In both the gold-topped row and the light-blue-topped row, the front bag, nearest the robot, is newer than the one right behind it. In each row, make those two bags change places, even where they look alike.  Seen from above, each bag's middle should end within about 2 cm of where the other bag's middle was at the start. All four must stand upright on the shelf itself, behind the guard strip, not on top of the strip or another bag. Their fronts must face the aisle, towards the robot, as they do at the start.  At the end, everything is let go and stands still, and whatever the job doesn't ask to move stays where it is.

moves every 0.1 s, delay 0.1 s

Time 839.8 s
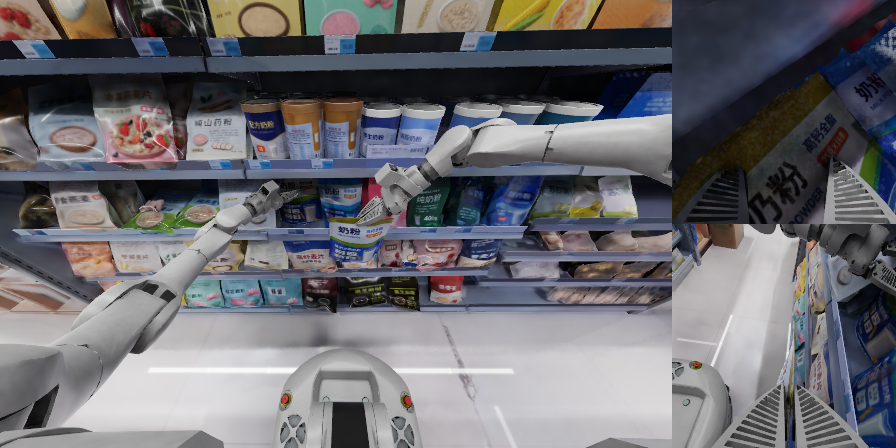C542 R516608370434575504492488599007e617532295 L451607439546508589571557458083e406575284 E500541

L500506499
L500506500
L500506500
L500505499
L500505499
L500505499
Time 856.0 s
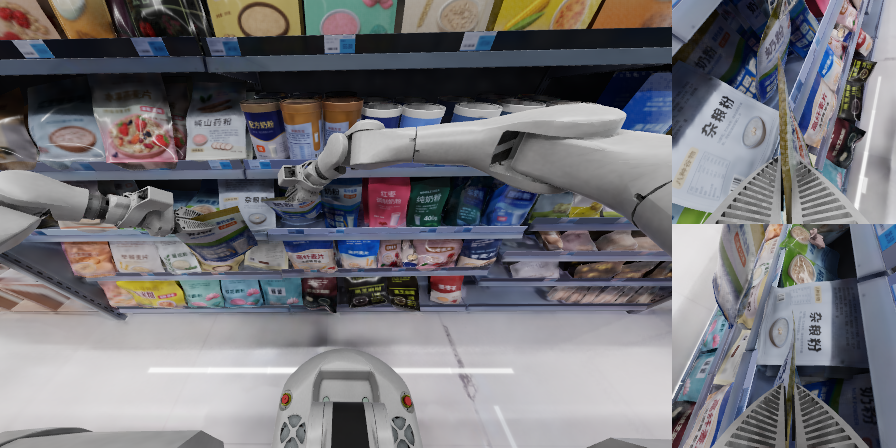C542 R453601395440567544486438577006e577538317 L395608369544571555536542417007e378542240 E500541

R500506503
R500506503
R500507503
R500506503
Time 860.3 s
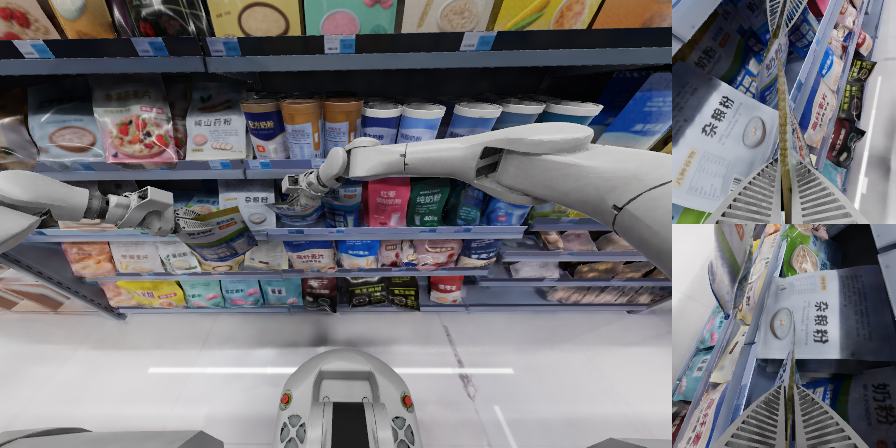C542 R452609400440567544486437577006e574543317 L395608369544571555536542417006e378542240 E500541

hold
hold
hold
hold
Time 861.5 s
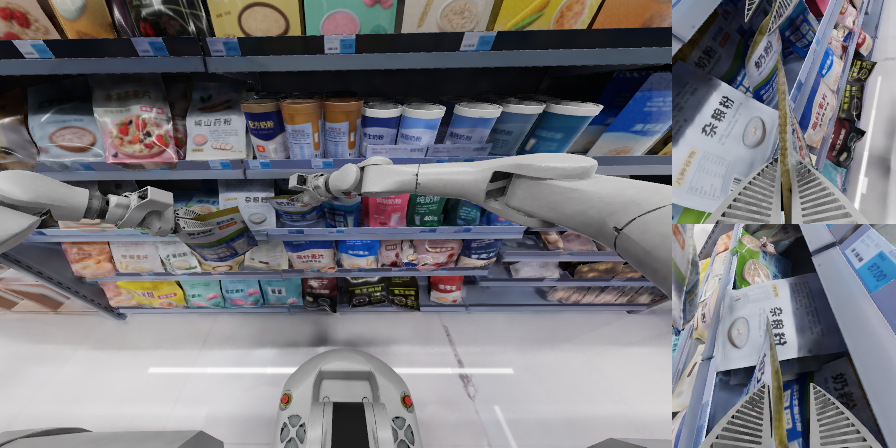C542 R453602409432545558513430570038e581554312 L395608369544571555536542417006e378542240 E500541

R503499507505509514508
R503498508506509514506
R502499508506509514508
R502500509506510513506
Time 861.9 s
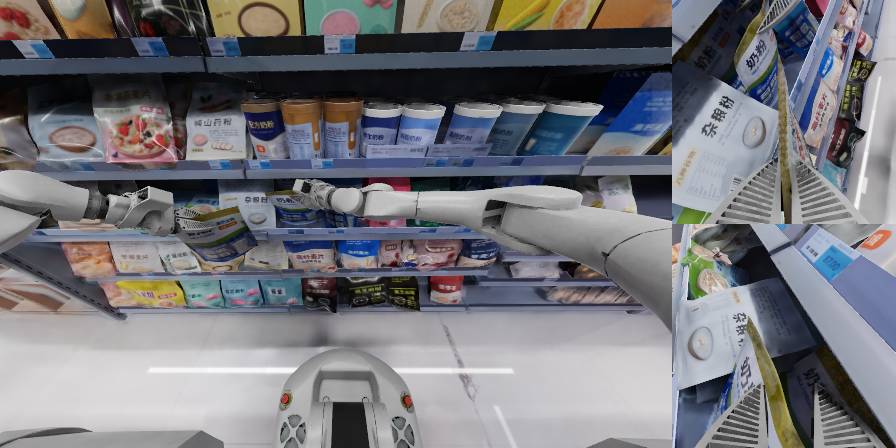C542 R455600414433526570536429561047e582565307 L395608369544571555536542417006e378542240 E500541

R501500509506510513507
R500500508506510513505
R500501508506511512507
R500501508506511512505
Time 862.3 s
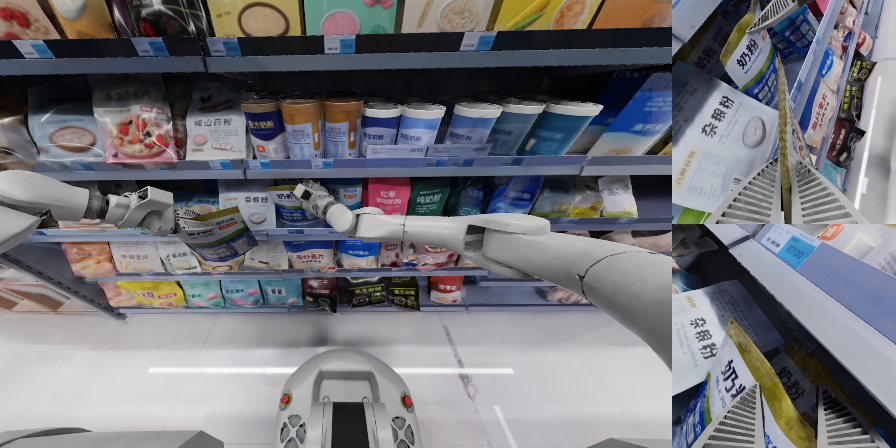C542 R457598419442507581557432546055e575575302 L395608369544571555536542417006e378542240 E500541

R498501509504507509505
R496502510502504506500
R497499512502503504500
R497499507501502503500
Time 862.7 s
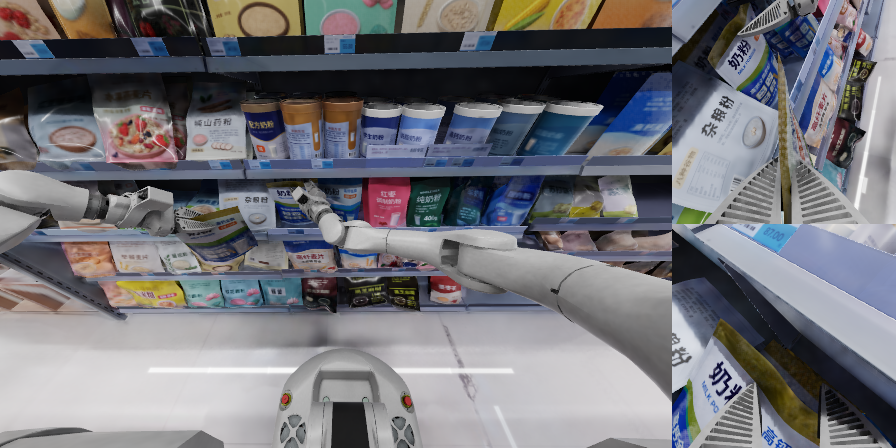C542 R457598424451497587568437537060e565581298 L395608369544571555536542417006e378542240 E500541

R497498507
R498498511
R498499513
R497497512
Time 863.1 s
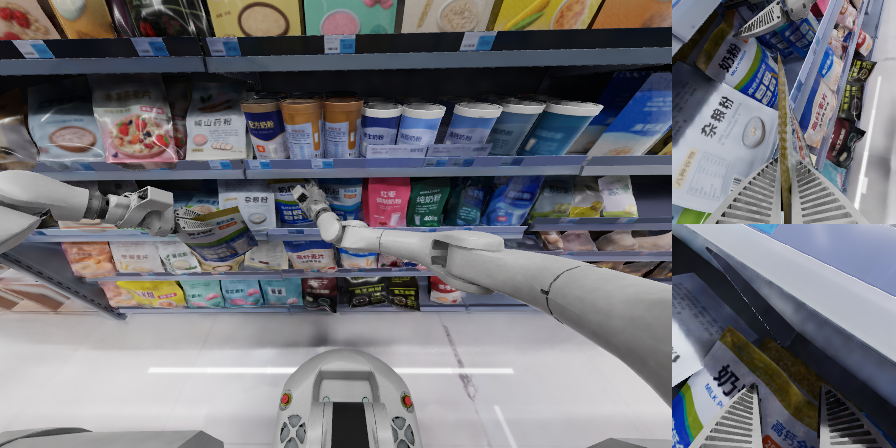C542 R457599429452496588570438535060e560581298 L395608369544571555536542417006e378542240 E500541

R499497500
R501498490
R504501485
R505506484
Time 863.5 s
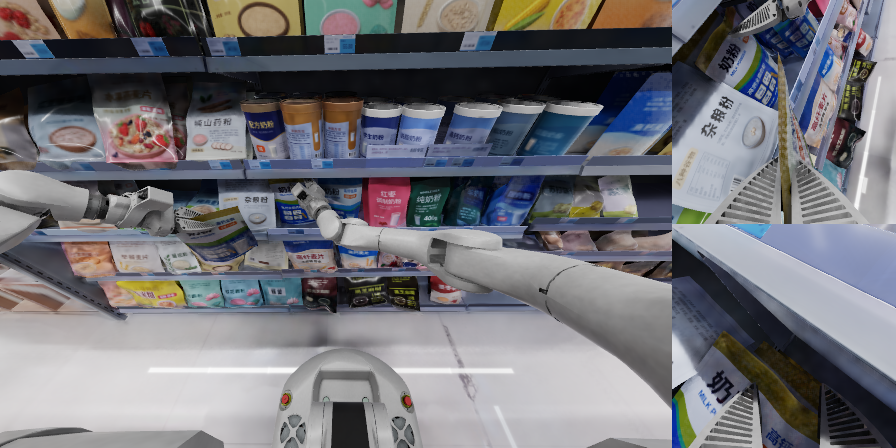C542 R457597429452495587570438535060e560581298 L395608369544571555536542417006e378542240 E500541

R505506484
R505506484
R504505487
R503505487
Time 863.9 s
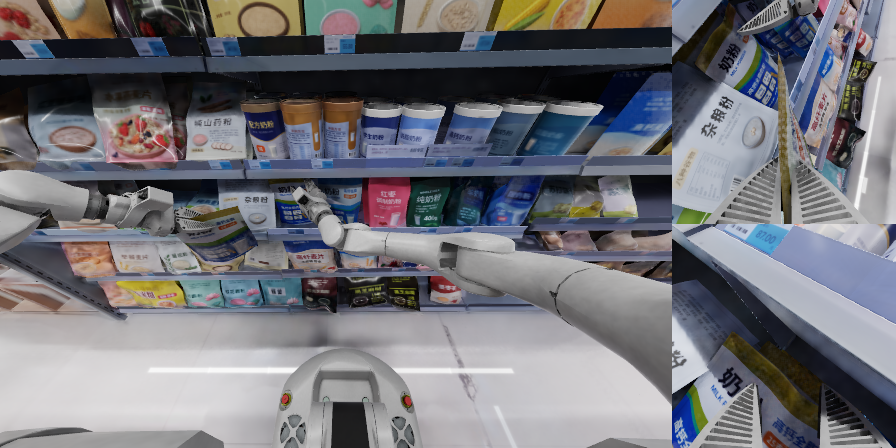C542 R458598423452495588570438535060e566582297 L395608369544571555536542417006e378542240 E500541

R504505485
R504505483
R505505483
R504505484
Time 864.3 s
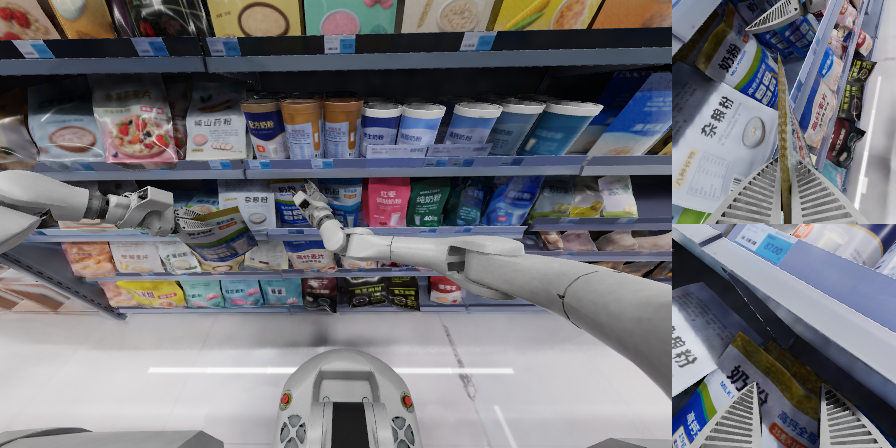C542 R460598418452495588570438535060e570583296 L395608369544571555536542417006e378542240 E500541

R504505485
R503504486
R502504491
R502504492
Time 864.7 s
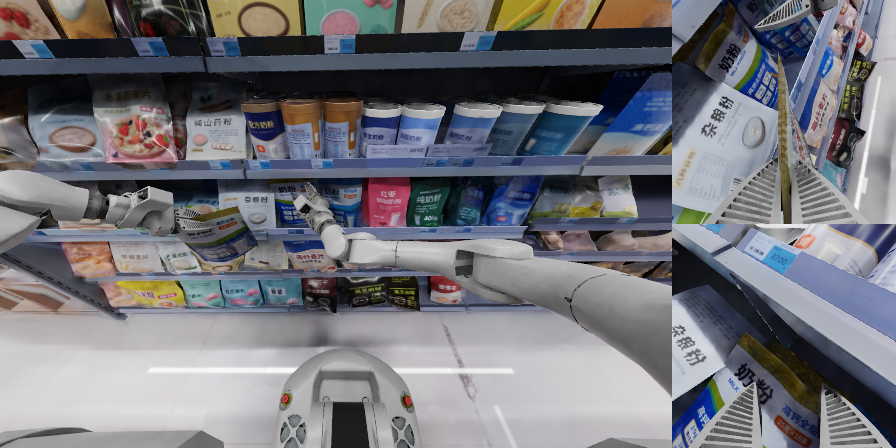C542 R461599413452495588570438535060e573584294 L395608369544571555536542417006e378542240 E500541

R502503490e503507492
R502504489e504508491
R503506490
R502504491
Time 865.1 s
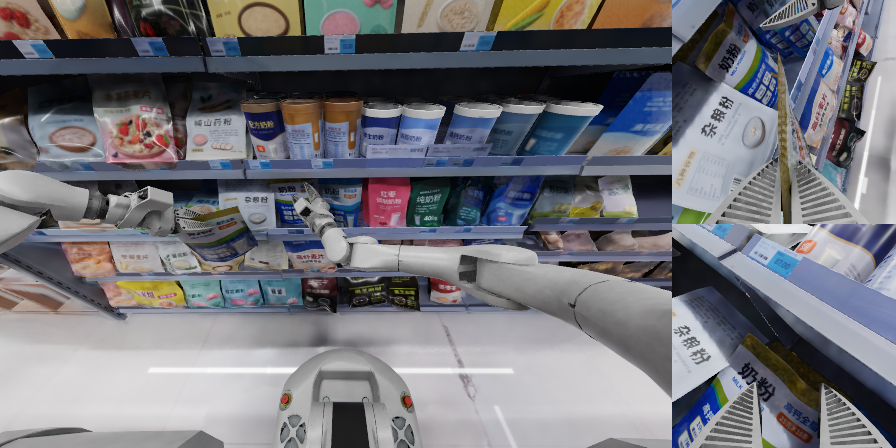C542 R461600410452495587570438535060e575585293 L395608369544571555536542417006e378542240 E500541

R502501493
R502502493
R502503493
R502503493
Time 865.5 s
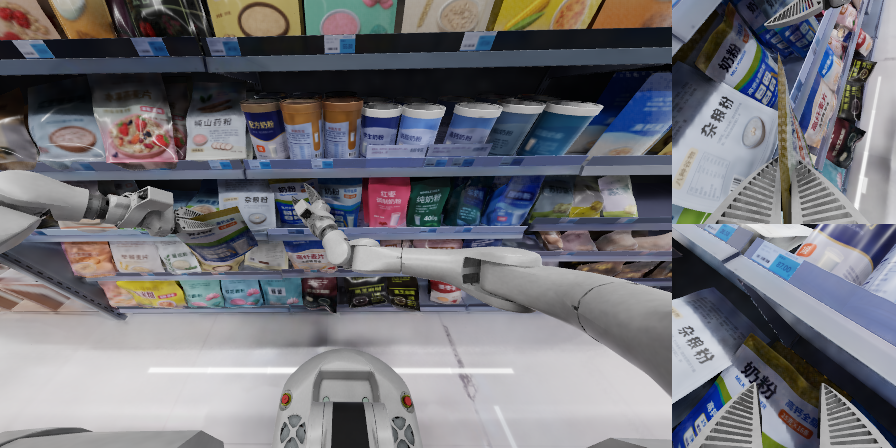C542 R462600408452495588570438535060e576586292 L395608369544571555536542417006e378542240 E500541

R501503494e500506492
R501503494e500507492
R501505494
R501503495
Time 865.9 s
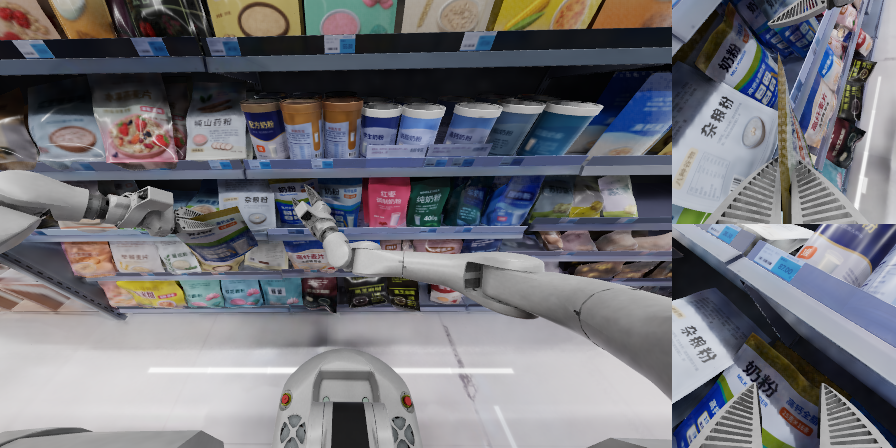C542 R463600406452495588570438535060e577587290 L395608369544571555536542417006e378542240 E500541

R501501496
R501500496
R501500496
R501501496
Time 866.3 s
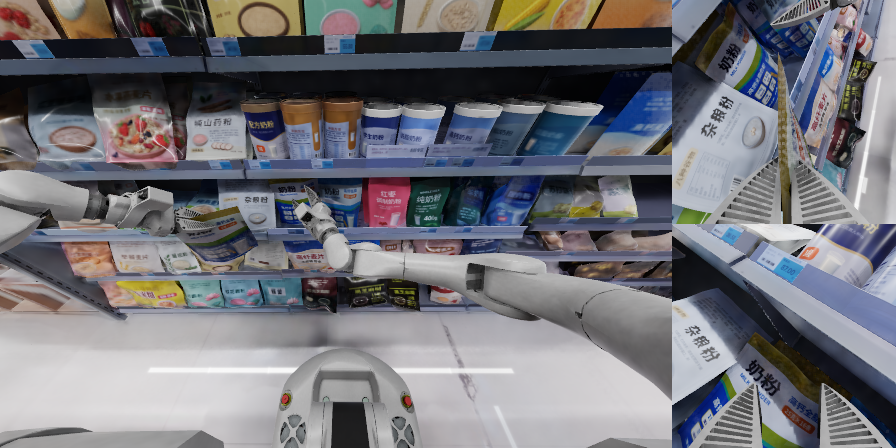C542 R463600405452496587570438536060e578588289 L395608369544571555536542417006e378542240 E500541

R502501496e499506493
R502501495e499507492
R501505494
R500504495
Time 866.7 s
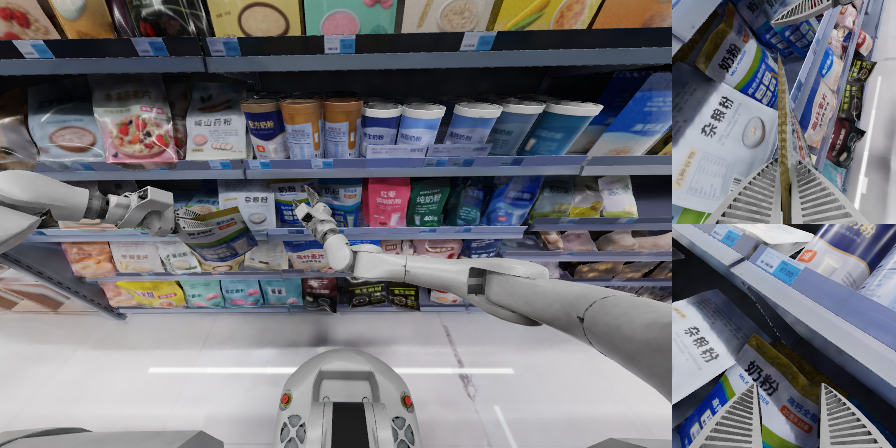C542 R463600404452495588570438535060e578589287 L395608369544571555536542417006e378542240 E500541

R501501496
R501500497
hold
hold
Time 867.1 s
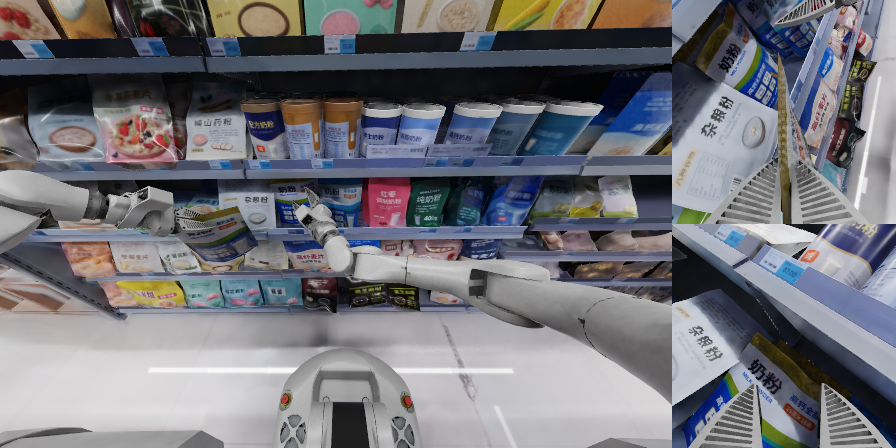C542 R463601403452496587570438536060e578589287 L395608369544571555536542417006e378542240 E500541

hold
hold
hold
R506503498499501502500e503502496
R522510494495502505500e515505488
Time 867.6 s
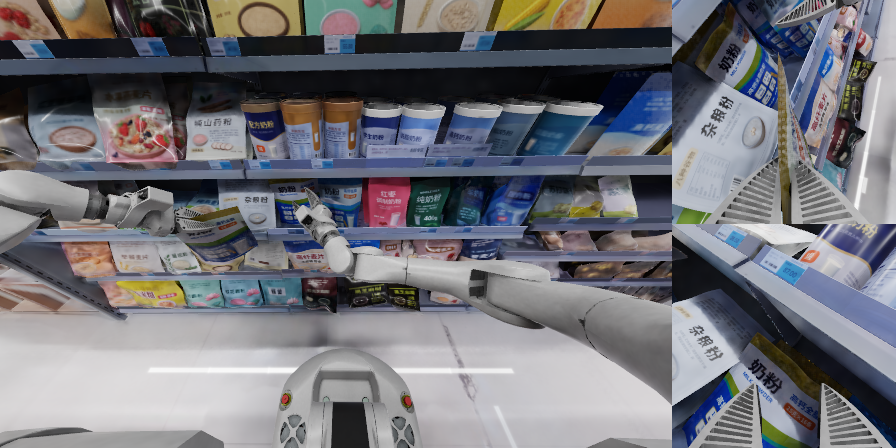C542 R464601403452496588570438535060e580590286 L395608369544571555536542417006e378542240 E500541

R542519486490503508500e531506476
R559525477486504511500e546505466
R567526468484504512500e554501457
R567521461484503512500e556495452
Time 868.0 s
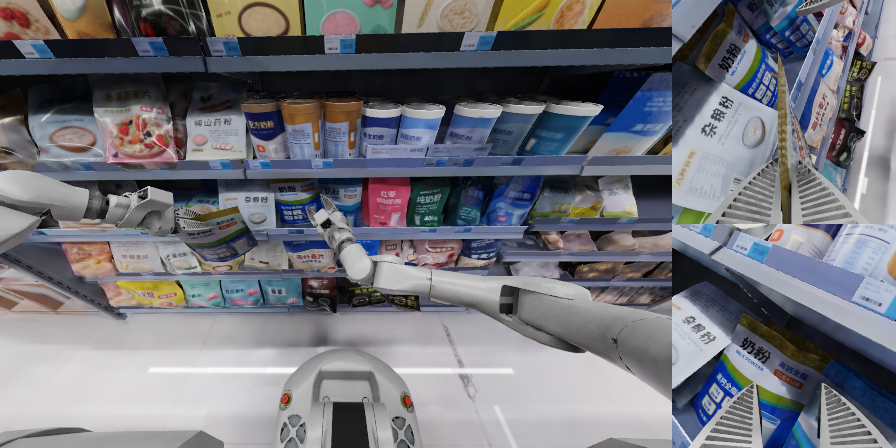C542 R481606397456502590579452539060e591591277 L395608369544571555536542417006e378542240 E500541

R559516456486502510500e553488452
R547510455488501508500e546483457
R533505461490500506500e535482467
R519503474494500504500e522487479
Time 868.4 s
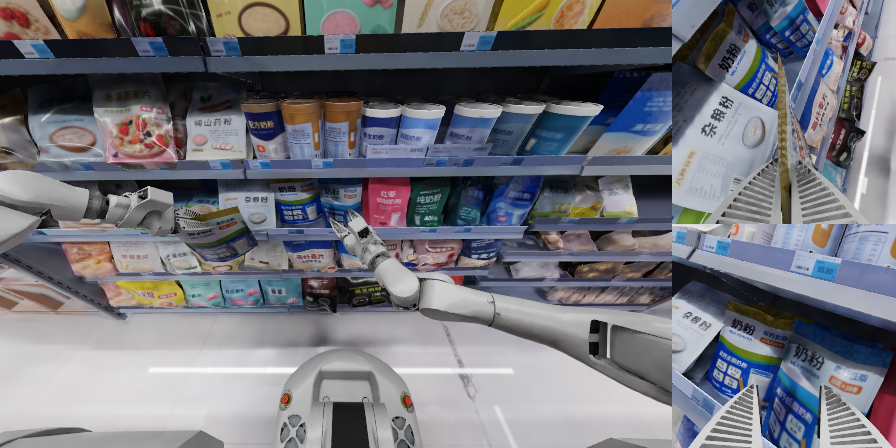C542 R502609382458512590585470543060e610587261 L395608369544571555536542417006e378542240 E500541

R507503488497500502500e509494491
R502502497
hold
hold
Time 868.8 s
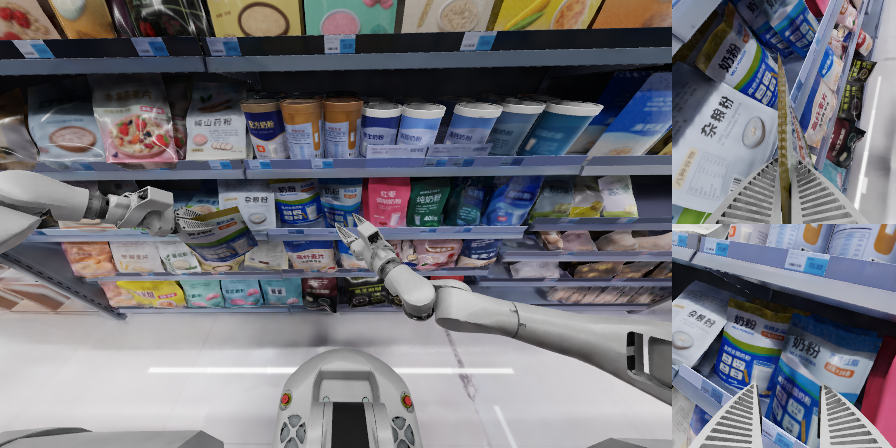C542 R506610377458514590585473545060e614584256 L395608369544571555536542417006e378542240 E500541

hold
L507500502501501500495e500501502
L525498508502505500495e501504507
L550493515505511500495e501507515
L569482522509516500495e502507521
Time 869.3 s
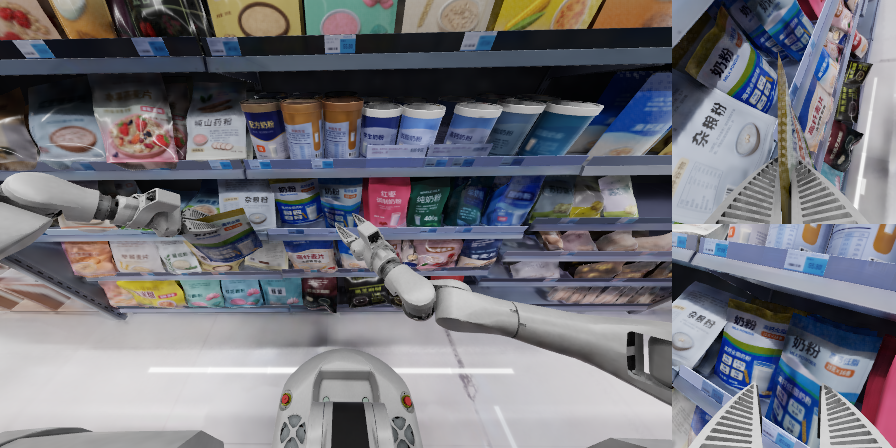C542 R506610377458514590586474545060e614584256 L402609370547570553532542415006e378543242 E500541

L583474523511519500495e503506525
L589468520512520500495e503505527
L587464516513520500495e504503527
L578465509512518500495e503500524
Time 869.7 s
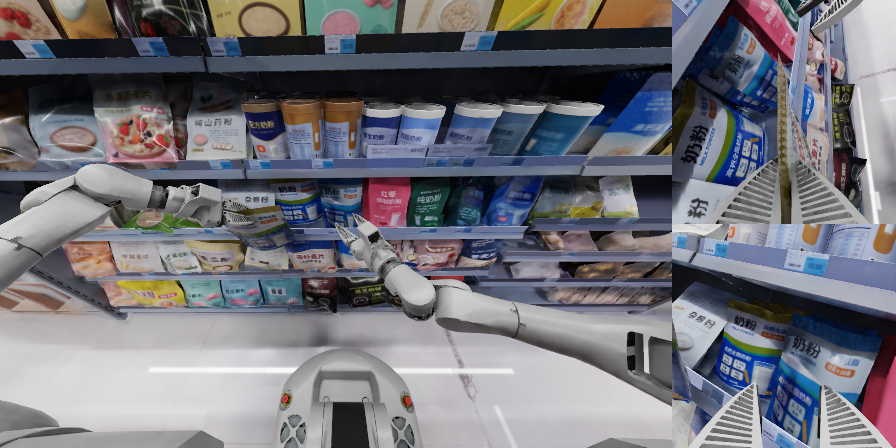C542 R506610377458514590586474545060e614584256 L435605375561565546511551415006e379546251 E500541

L561469505510514500495e503498519
L538477503508509500495e502498512
L516486503504504500495e501499505
L504494502
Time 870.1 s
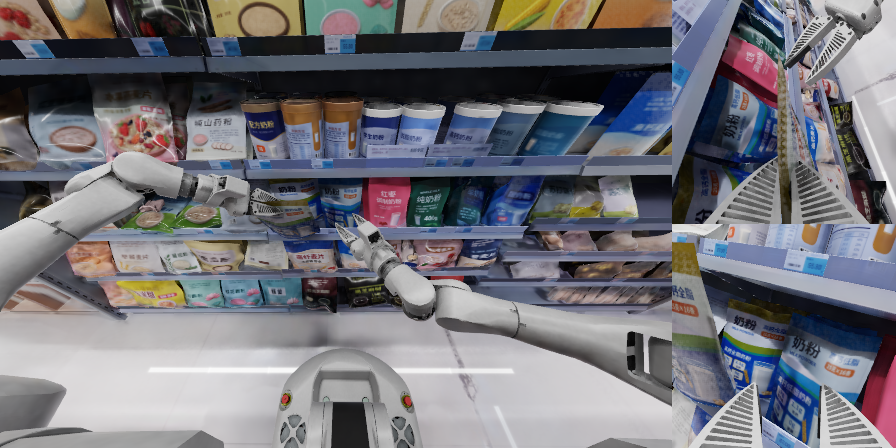C542 R506610377458514590586474545060e614584256 L456597376568560542497560420006e380545258 E500541

L501497501
L500498501
hold
hold
hold
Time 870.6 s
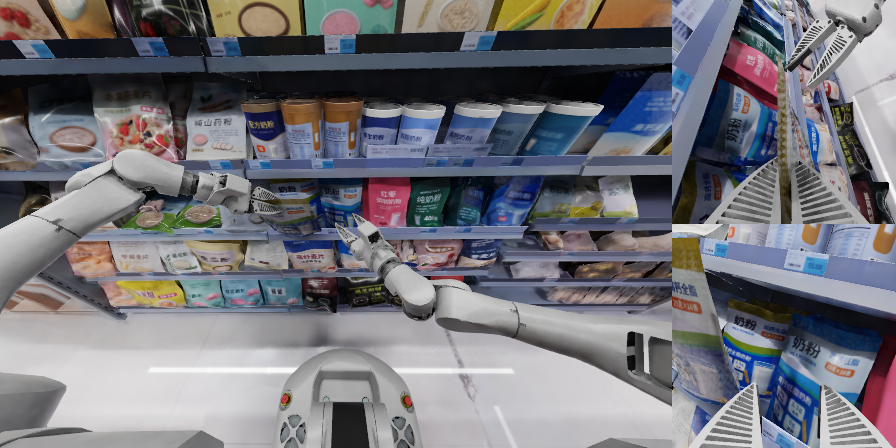C542 R506610377458514589586474545060e614584256 L457596377569560542496560420006e381546258 E500541

L500500507
L500500513
L500498517
L500495518
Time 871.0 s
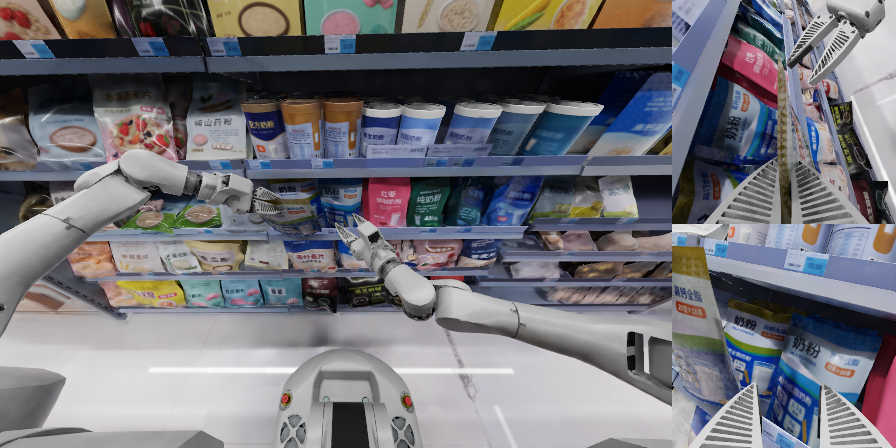C542 R506610377458514589586474545060e614584256 L457597379568560541496560420006e382547261 E500541

L500496517
L501496517
L501496511e501494508
L501497511e501492508
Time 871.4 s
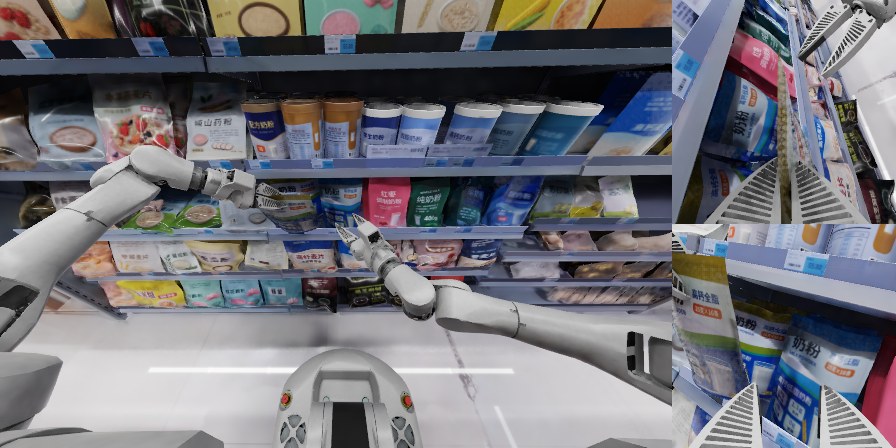C542 R506610377458514589586474545060e614584256 L457597385568560542496560420006e383549267 E500541

L499497514
L499497517
L501499516
L501500516
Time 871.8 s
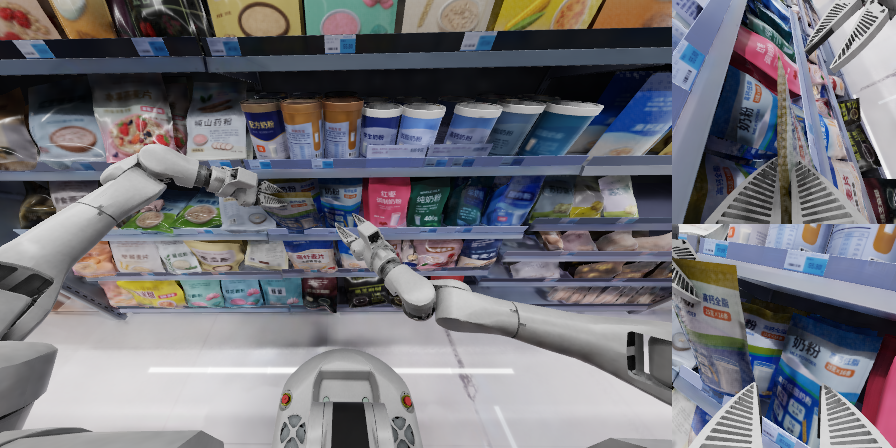C542 R506610377458514589586474545060e614584256 L457598390568560542496560420006e385548271 E500541

L502498511e502493508
L502502506e500491504
L498502505
L498506505
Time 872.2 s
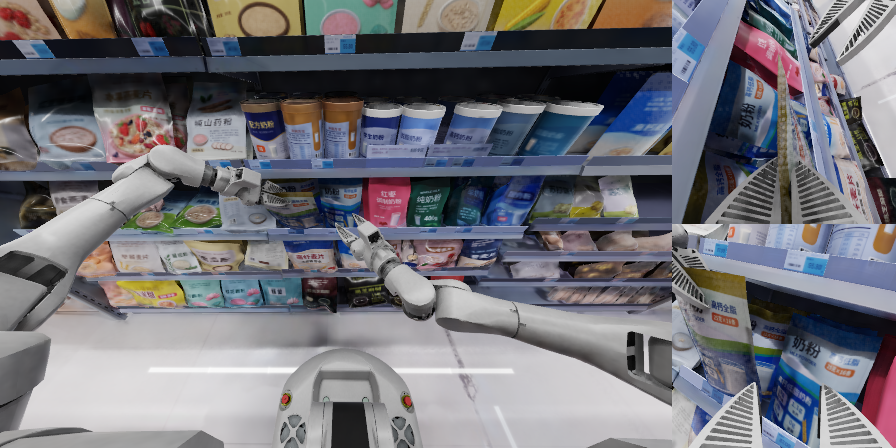C542 R506610377458514589586474545060e614584256 L457600393568560542496560420006e386548275 E500541

L500509504
L501508503
L501505502
L501505501e499495501
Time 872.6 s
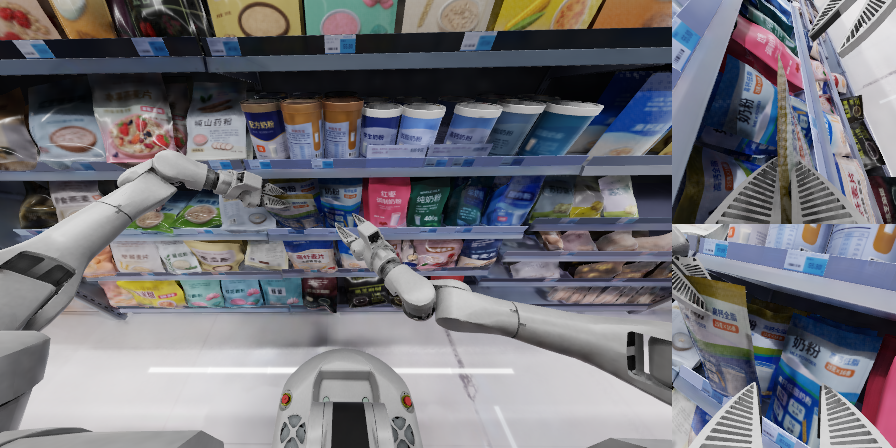C542 R506610377458514589586474545060e614584256 L457603395568560542496560420006e387549276 E500541

L500506501e499494500
L498503501
L500502501
L501504500
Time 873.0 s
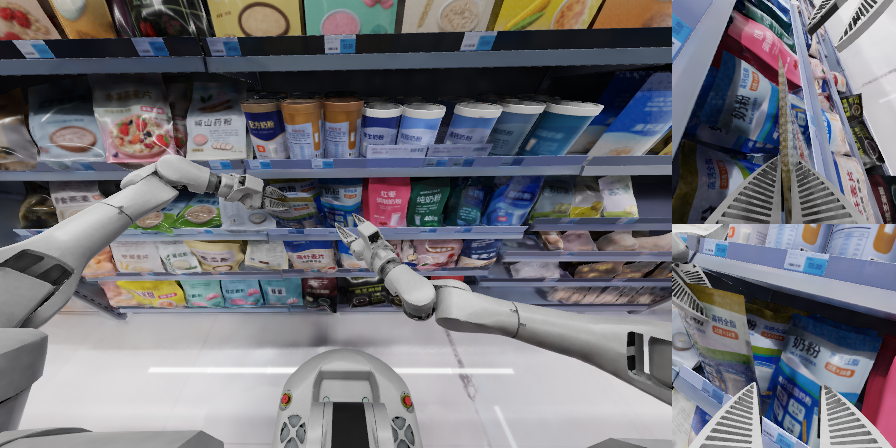C542 R506610377458514589586474545060e614584256 L457606395568560542496560420006e387548277 E500541

L500505499
L500506499
L500505499
L501505499
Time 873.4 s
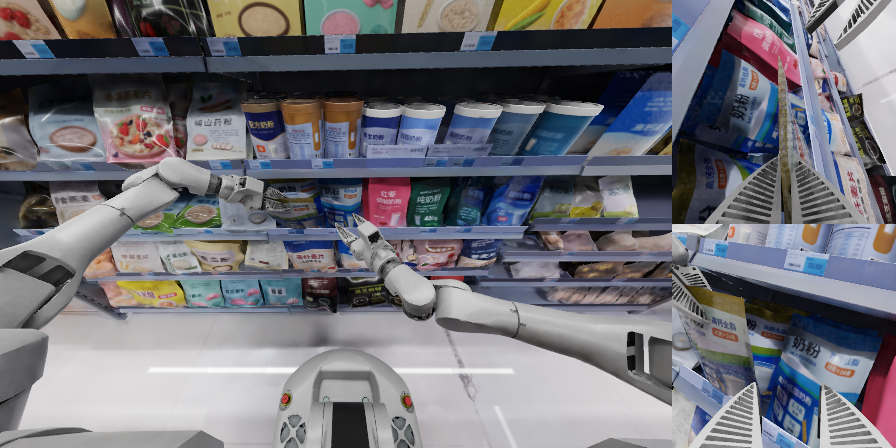C542 R506610377458514589586474545060e614584256 L457607395568560542496561420006e387548277 E500541

L501505499
L500504499
L500504499e499496499
L500505499e499496499
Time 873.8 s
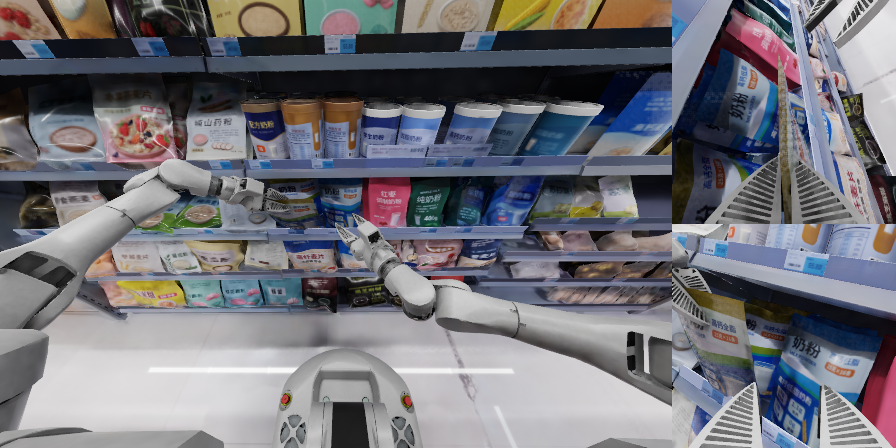C542 R506610377458514589586474545060e614584256 L457609395568560542496560420006e387549277 E500541

L499500500
L500499501
L501500500
L501501500
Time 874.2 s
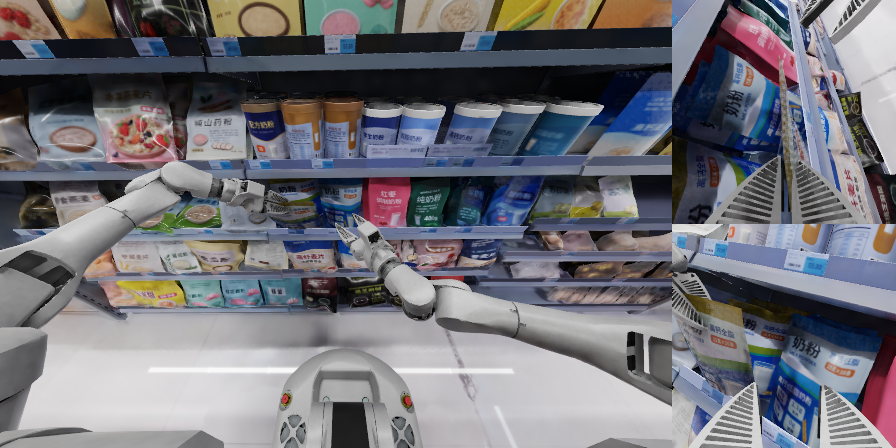C542 R506610377458514589586474545060e614584256 L457610395568560542496560420006e387548277 E500541

L501501500
L501503499
L501503499
L501504499
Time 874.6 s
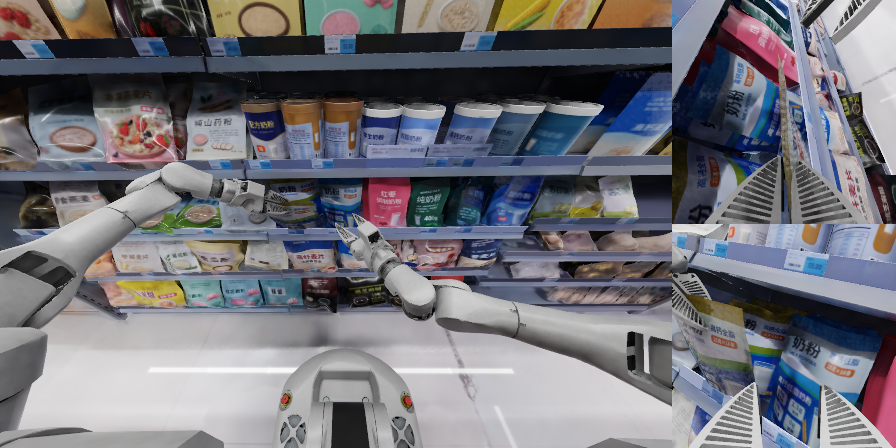C542 R506610377458514589586474545060e614584256 L457610395568560542496560420006e387548277 E500541

L500503500
L500502499
hold
hold
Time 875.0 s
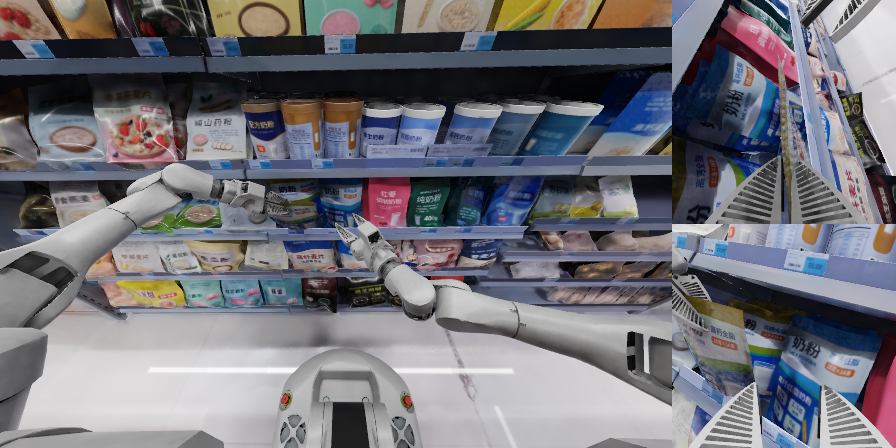C542 R506610377458514589586474545060e614584256 L457611395568559542496561421006e387548277 E500541

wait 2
L500496505503498501521
L501491511504497501521
L499487517507494498533
L497487520510491496520
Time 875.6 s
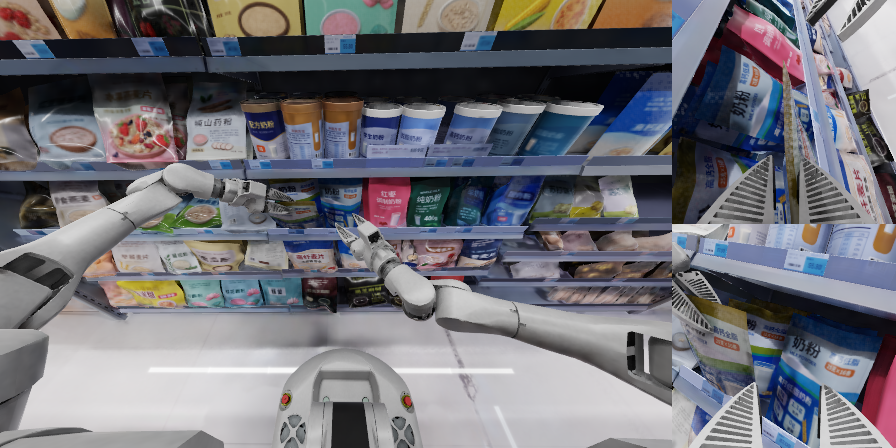C542 R506610377458514589586474545060e614584256 L458608398567557547499565424028e387548276 E500541

L496494515508491494520
L496499511504492493512
L497499511503493493506
L497498512503493491509
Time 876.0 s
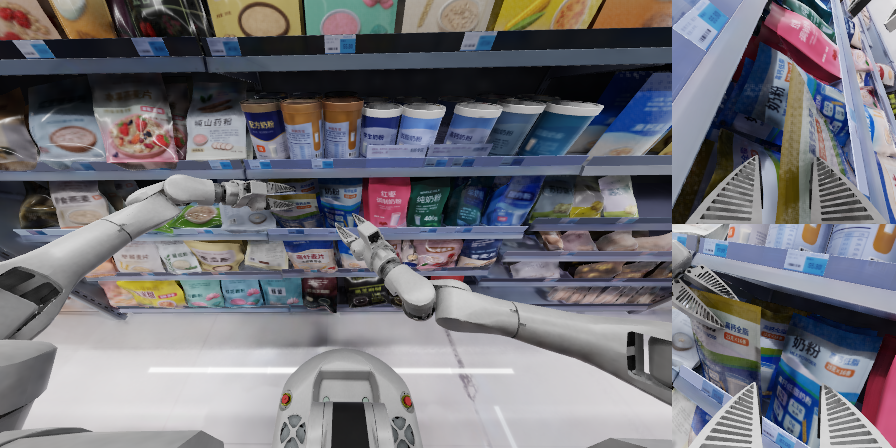C542 R506610377458514589586474545060e614584256 L456604405565545561513572432051e386550272 E500541

L497498513503493489508
L496500510502494491505
L496499510501494490508
L496498513501493488508
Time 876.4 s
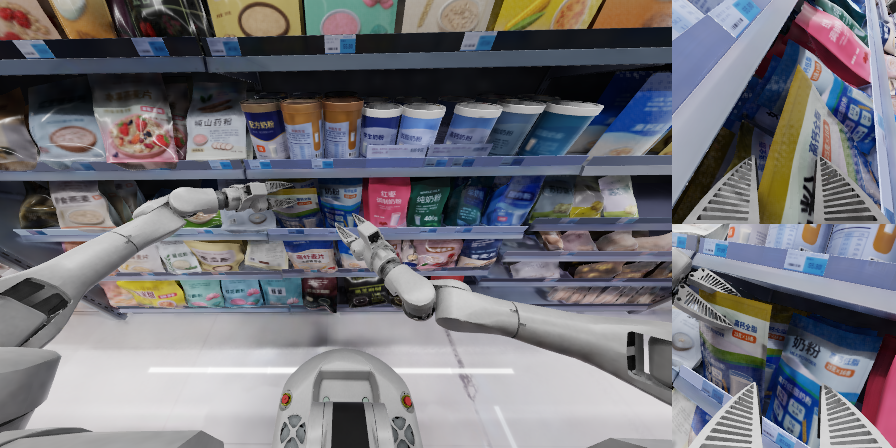C542 R506610377458514589586474545060e614584256 L455603410565534568529572437059e387554271 E500541

L497500510501495490505
L498501510501497493505
L497500513501497494500
L498498516501496493500
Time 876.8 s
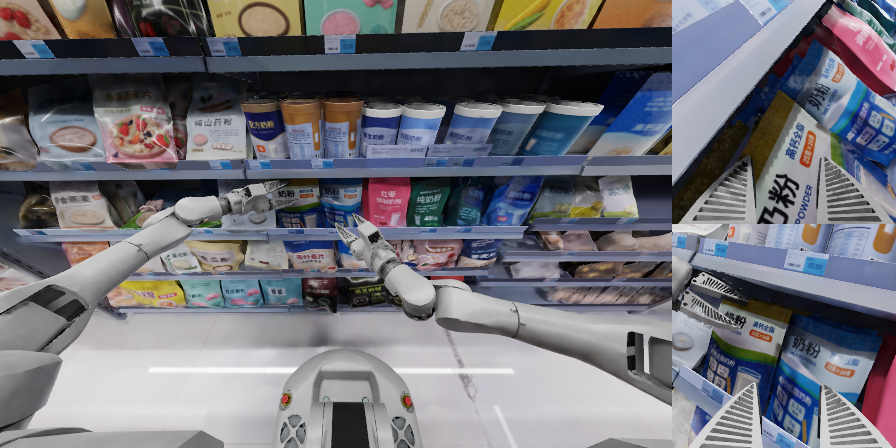C542 R506610377458514589586474545060e614584256 L454603414564525573541569440066e389559272 E500541

L500498510500498495500
L501499510
L500499513500499499500
L500499516
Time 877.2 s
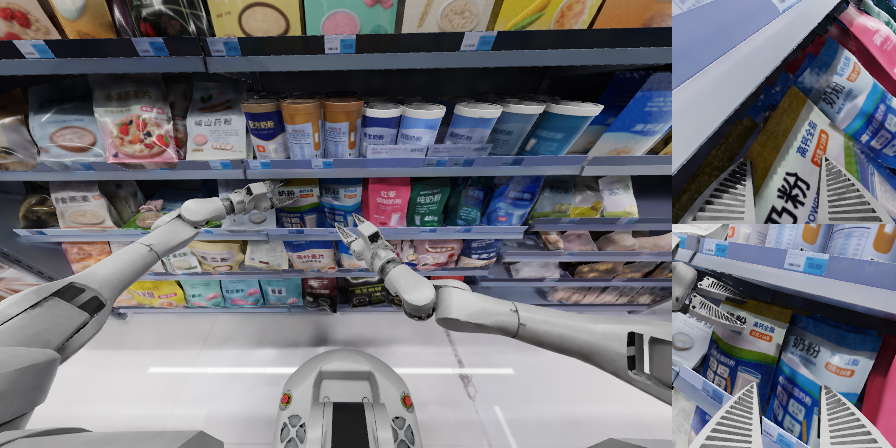C542 R506610377458514589586474545060e614584256 L453603419563522575546566441067e391562275 E500541

L501500514
L501500514
L501500514
L501500516
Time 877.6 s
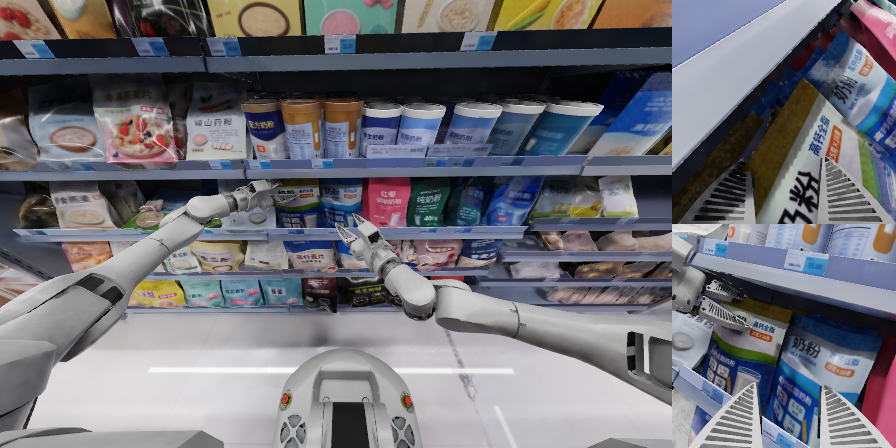C542 R506610377458514589586474545060e614584256 L453604424562522575547566442067e395562280 E500541

L502500514
L499500502
L497501491
L494502486
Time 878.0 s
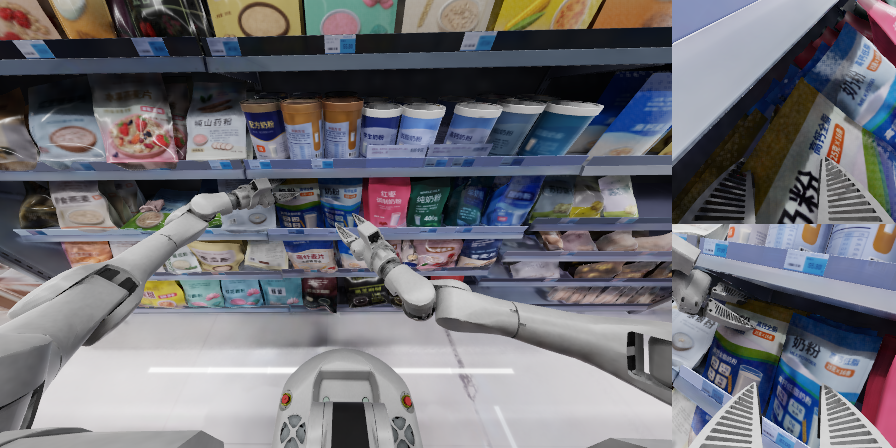C542 R506610377458514589586474545060e614584256 L453604427563521575547567442068e397563283 E500541

L493503486
L492504486
L492504486
L494503491
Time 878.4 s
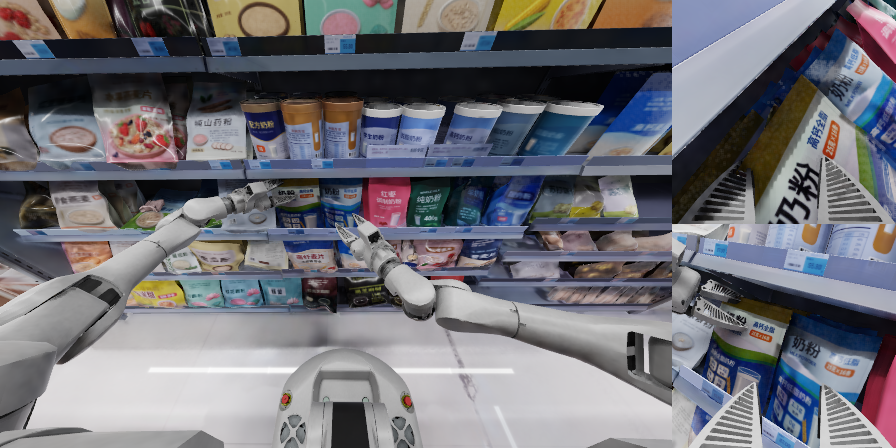C542 R506610377458514589586474545060e614584256 L451604421563521575547567442068e393562278 E500541

L495503491
L494502489
L493504487
L493505486
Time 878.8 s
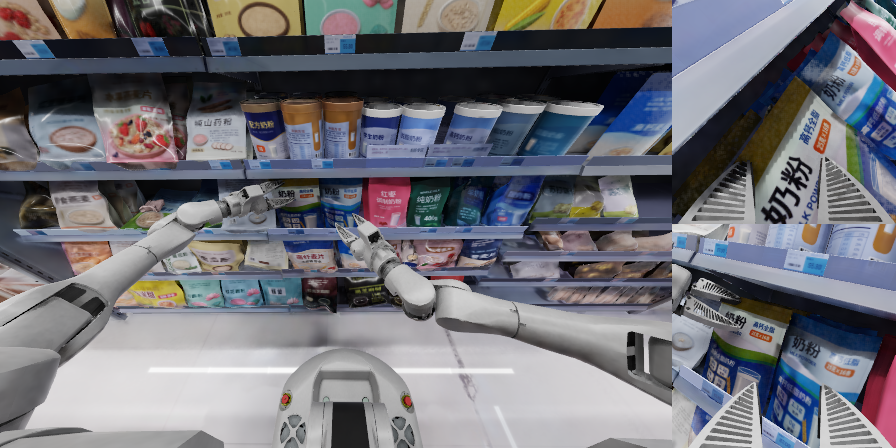C542 R506610377458514589586474545060e614584256 L449605417563521575547567442068e391562274 E500541

L494503487
L494502488
L495501489
L496501490
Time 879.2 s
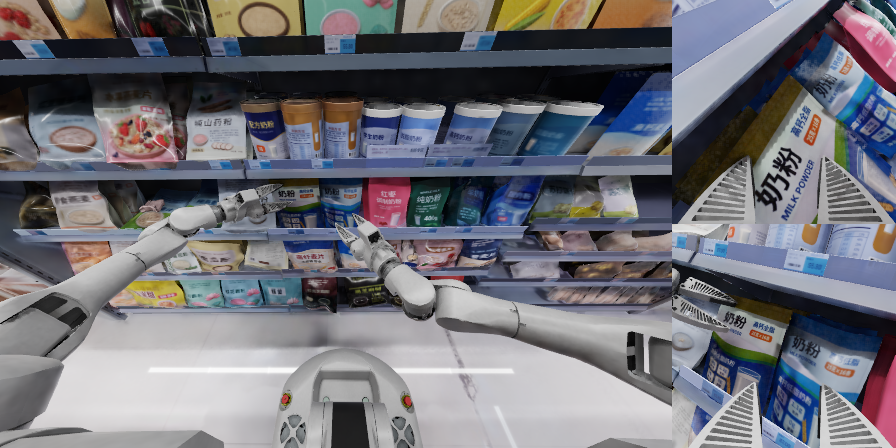C542 R506610377458514589586474545060e614584256 L447606413562522575547567442068e389561270 E500541

L497501491
L497501492
L498501493
L498500494
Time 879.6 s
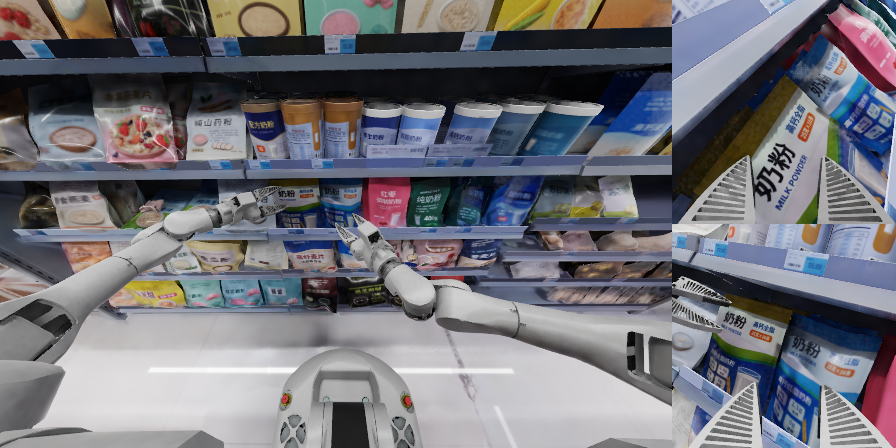C542 R506610377458514589586474545060e614584256 L445606409562522575547567442068e387560268 E500541

L498499494
L498499495
L498500495e500503495
L498499496e500503496
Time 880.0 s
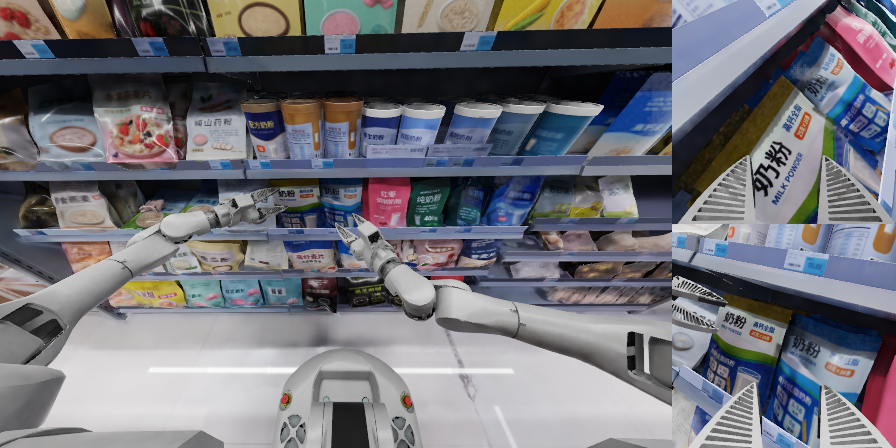C542 R506610377458514589586474545060e614584256 L444606407562521575547567442068e386559266 E500541

L501504494
L501503495
L499500496
L499499497
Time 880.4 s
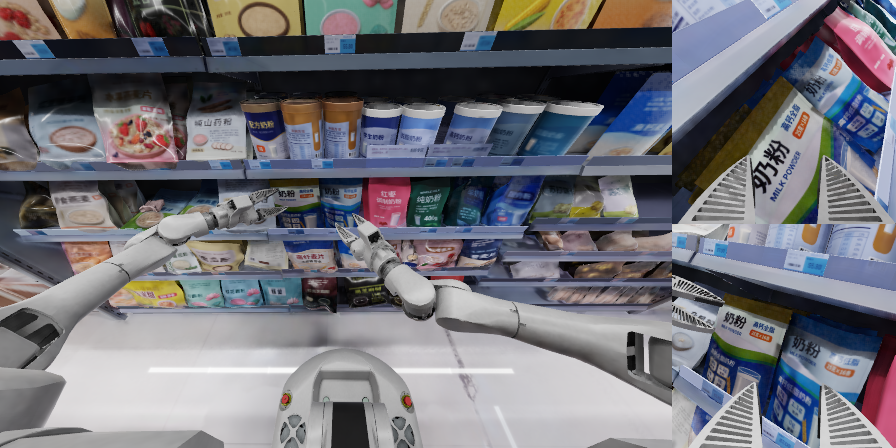C542 R506610377458514589586474545060e614584256 L444607406562522575547566442068e386560265 E500541

L499499497
L500499498
L500499498
L499499498
